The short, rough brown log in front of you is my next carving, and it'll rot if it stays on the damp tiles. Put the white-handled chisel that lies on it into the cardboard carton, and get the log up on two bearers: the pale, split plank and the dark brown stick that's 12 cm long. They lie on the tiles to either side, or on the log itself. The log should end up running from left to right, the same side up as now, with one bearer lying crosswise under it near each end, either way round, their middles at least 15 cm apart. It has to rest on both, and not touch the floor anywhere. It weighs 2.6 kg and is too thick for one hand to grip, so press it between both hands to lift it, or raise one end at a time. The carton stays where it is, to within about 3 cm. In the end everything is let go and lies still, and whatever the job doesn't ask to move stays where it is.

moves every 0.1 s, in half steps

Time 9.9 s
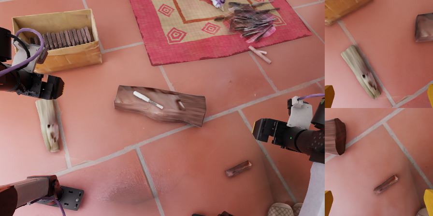C562 R600638308510587548598500480093 L428637338508587548598501482093

L492520499496494500500
L484540498492488499500
L474562499490480499500
L464566501492474499500
L460560503494472501500
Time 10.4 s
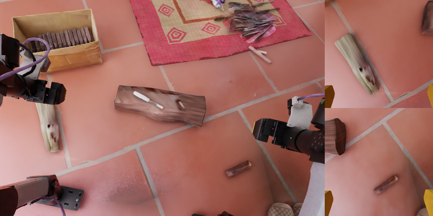C562 R600638308510587548598500480093 L425650337507592538599497489093

L458558503496470502500
L458558505496468502500
L456564504496468502500
L454564506494468503500
L454566506494468503500
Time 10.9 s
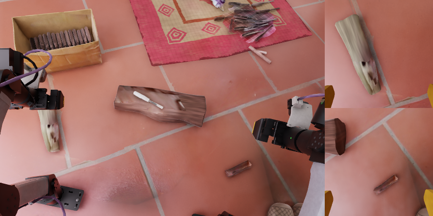C562 R600638308510587548598500480093 L418666335501595530600497506093

L455568508492468503500
L457572507490468503500
L459566509490472503500
L465556508492476503500
L469542508494478503500
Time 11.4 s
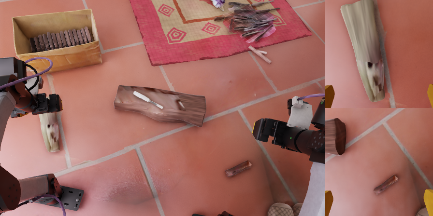C562 R600638308510587548598500480093 L413679336498597523598497521093

L472536505496482502500
L478524503497486504500
L480522501497488504500
L482520498494488503500
L481524496494488503500
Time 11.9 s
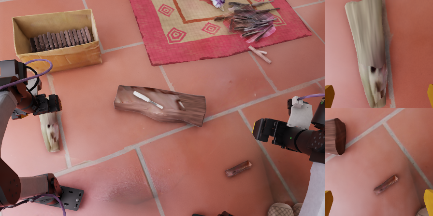C562 R600638308510587548598500480093 L410683337496597522596498527093

L481524496492488503500
L483524496492490503500
L483522496494490503500
L485518494494490503500
L487512494496492502500
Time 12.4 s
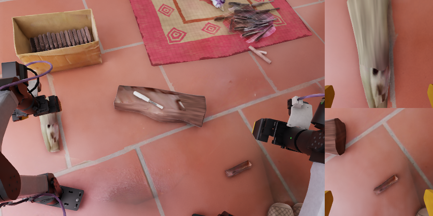C562 R600638308510587548598500480093 L409686336496598520595498530093

L487508496496494502500
L489508495496494502500
L489506493494494503500
L491508493494496503500
L491506493494496503500
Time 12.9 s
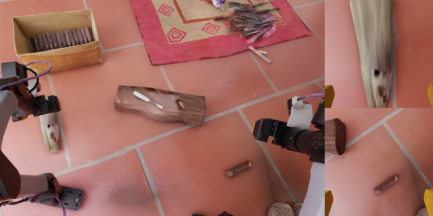C562 R600638308510587548598500480093 L408687336495598519595499532093

L495504495
L498502496
hold
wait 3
L502516498
L500534498
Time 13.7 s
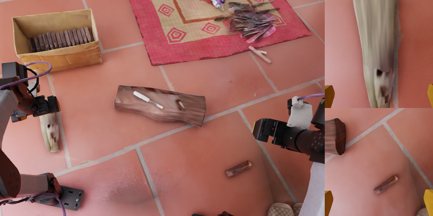C562 R600638308510587548598500480093 L408688336494598517594500533093

L500562496
L496580502
L494570513508500501500
L491568521510502503500
L489570526514502502500
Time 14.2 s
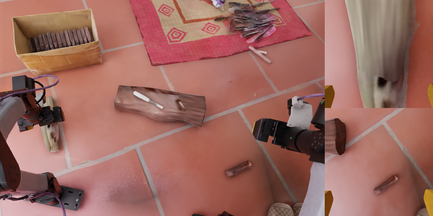C562 R600638308510587548598500480093 L408704332495599513594501534093

L491564525512502502500
L495552523512502502500
L496530529514504502500
L495518527514504502500
L497510523510504503460
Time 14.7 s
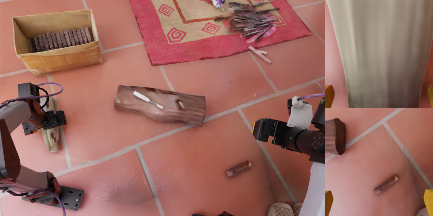C562 R600638308510587548598500480093 L407713333494599515594500534084

L498504516508504501460
L500502512506504501464
L499500510504504501475
L499500510506504501475
L499502510506504501475
L499502510504504501490
L501502510
L499500510
L499500510
L499480510
L499460510
L499440510
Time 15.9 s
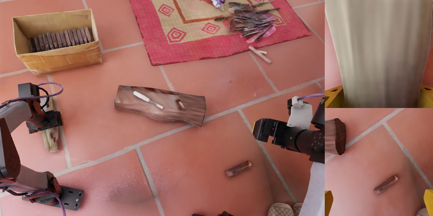C562 R600638308510587548598500480093 L407713334494599516594500534064

L499422510
L500426512506502501490
L501440508506500501490
L502460500
L502468500
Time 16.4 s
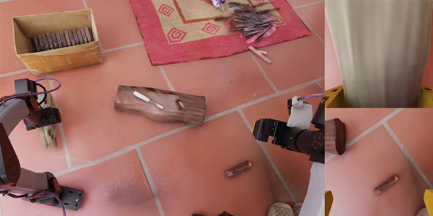C562 R600638308510587548598500480093 L407708335494598517594500533064

L502466504
L501466506
L501468506
L501478506
L500490502
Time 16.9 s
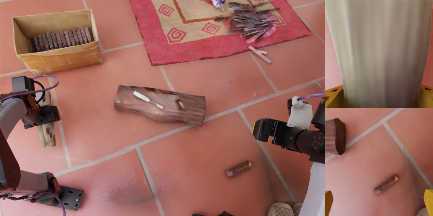C562 R600638308510587548598500480093 L407703335493598519594500533064

hold
hold
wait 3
L520492498502504500490
L539484493500506498490
L562474482500508500490
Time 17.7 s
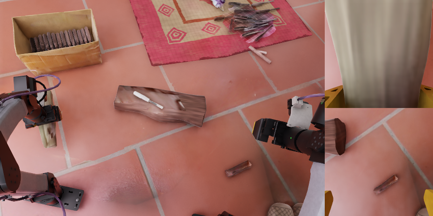C562 R600638308510587548598500480093 L410702335494598519595500531064

L577472472500510498490
L580474464498508500490
L577486452494506501490
L575498442490504501490
L575508436490504501490
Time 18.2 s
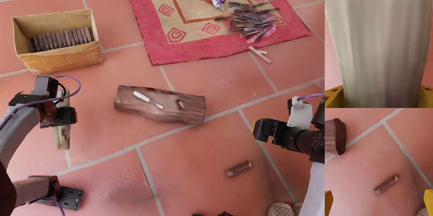C562 R600638308510587548598500480093 L427694332498597523598498520064

L546514446488498503490
L543518444490498503490
L545520444491498505490
L560520436493504505490
L542518448493502505490
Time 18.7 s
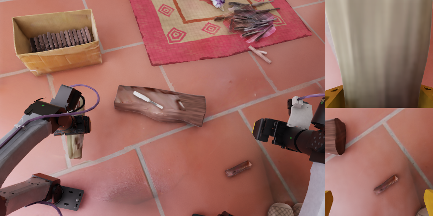C562 R600638308510587548598500480093 L442694324500598522599497512064

L538520451493498505490
L542520452493498507490
L558522446495502509490
L539520457495500507490
L534522464495496509490
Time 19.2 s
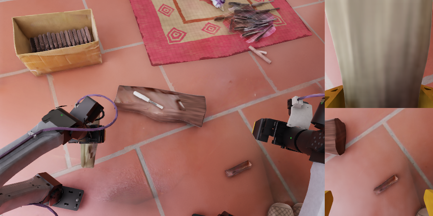C562 R600638308510587548598500480093 L455694317503598521600496506064

L540522467495496509490
L560524464495502511490
L543520474497500508490
L547514488501498508490
L556510495503498506490
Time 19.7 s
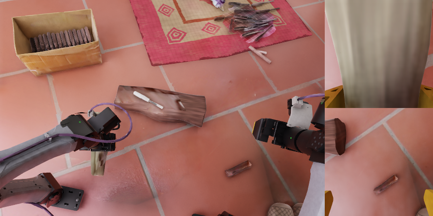C562 R600638308510587548598500480093 L466696311502598518600498501064

L574512495503502508490
L554514495503500506490
L552514499503500506490
L559514503505500505490
L579516502505504505490
